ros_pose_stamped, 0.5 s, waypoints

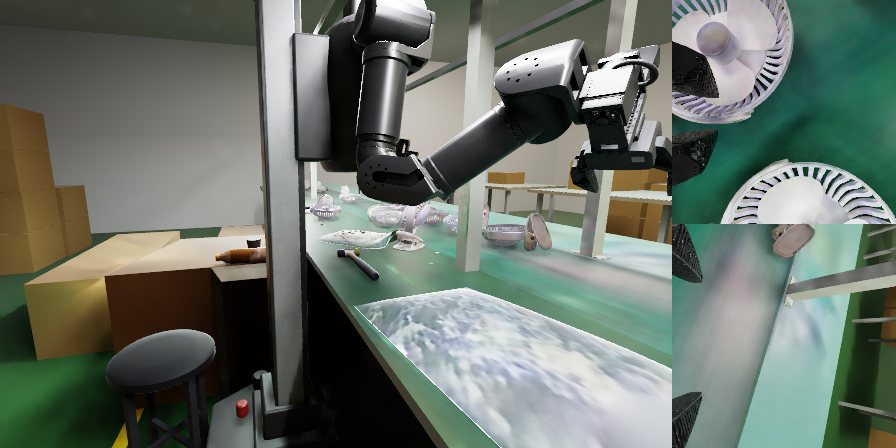R 378 -437 210, 75 32 -58, 39 -92 0, 92. L 462 484 52, 6 -5 -100, -82 57 -8, 28. Camera -282 -860 264, 26 95 -18, 96 -26 -1
right_pose: {position: {x: 0.3776, y: -0.4373, z: 0.2099}, orientation: {x: -0.871, y: -0.178, z: -0.450, w: 0.090}}
right_gripper: {position: 0.0924}
left_pose: {position: {x: 0.4620, y: 0.4843, z: 0.0521}, orientation: {x: -0.463, y: 0.886, z: -0.035, w: 0.016}}
left_gripper: {position: 0.0280}

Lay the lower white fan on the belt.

left_pose: {position: {x: 0.4605, y: 0.4853, z: 0.0563}, orientation: {x: -0.462, y: 0.886, z: -0.031, w: 0.014}}
left_gripper: {position: 0.0305}
